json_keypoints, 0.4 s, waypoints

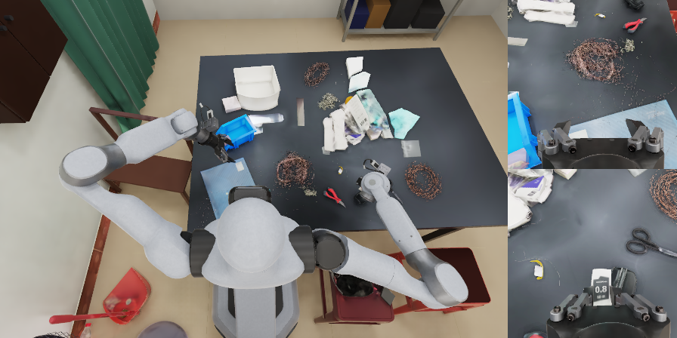R 336 -528 88, 36 -29 -89, -62 -78 0, 24. L 454 70 223, 4 -54 -84, -100 -7 0, 82. Camera -142 -8 1231, 46 -1 -89, -4 -100 -1
{"right": {"points": [292.0, -493.0, 194.3, 349.3, -510.6, 88.1, 322.2, -544.7, 88.1]}, "left": {"points": [449.9, 135.5, 324.0, 403.5, 66.7, 223.4, 505.5, 74.0, 223.2]}}

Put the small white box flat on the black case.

{"right": {"points": [272.4, -513.9, 154.9, 327.4, -535.8, 48.8, 302.0, -565.0, 48.7]}, "left": {"points": [449.8, 135.5, 323.8, 402.9, 66.7, 223.2, 505.9, 74.1, 223.1]}}
